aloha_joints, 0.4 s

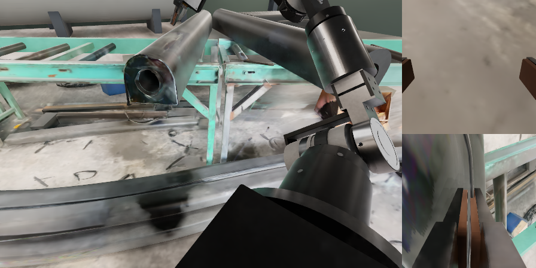R joints 43 55 -18 -29 112 95 -117, 718 -641 920, 50 14 -85, 78 34 52, 1. L joints -81 -88 104 -100 16 46 -20, 634 470 173, 74 2 -67, 1 -100 -1, 74. Torso joints 135. Base. Head -52 37. Camera 109 -46 1017, 50 -63 -60, -78 -63 1
[-1.416, -1.539, 1.811, -1.754, 0.281, 0.801, -0.357, 1.00, 0.743, 0.961, -0.310, -0.503, 1.957, 1.651, -2.041, 0.02, 0.135, 0.000, 0.000, 0.000, -0.903, 0.644]

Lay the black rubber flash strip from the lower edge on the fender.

[-1.416, -1.539, 1.811, -1.754, 0.281, 0.801, -0.357, 1.00, 0.748, 0.935, -0.319, -0.553, 1.939, 1.587, -2.028, 0.00, 0.135, 0.000, 0.000, 0.000, -0.902, 0.643]
